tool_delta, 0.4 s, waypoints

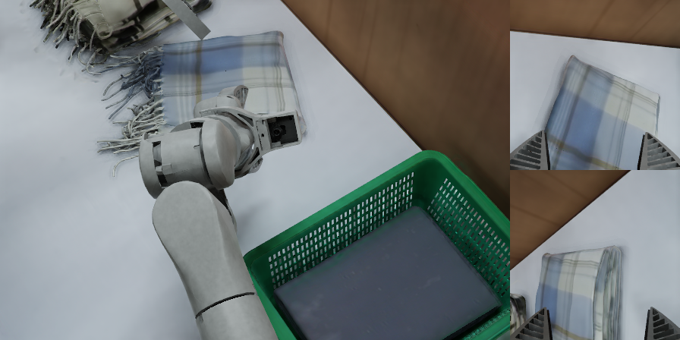R -11 931 636, 16 76 64, 21 60 -77, 87. L -98 954 856, 59 79 -16, 34 -41 -85, 86. Camera 1079, 0 85 52, 100 0 0

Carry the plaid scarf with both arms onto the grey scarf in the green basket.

R487473539488497508499 L516487509494482507499
